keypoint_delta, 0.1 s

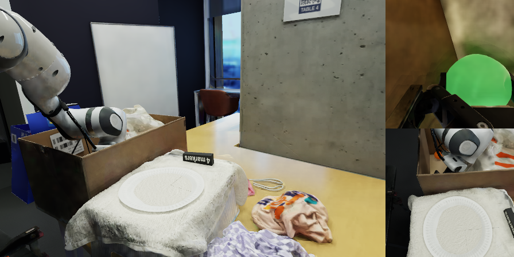R -291 433 608, -2 78 -62, 66 48 58, 73. Camera 481, -1 27 96, 100 4 0

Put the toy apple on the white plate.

R493421511531532534477490494
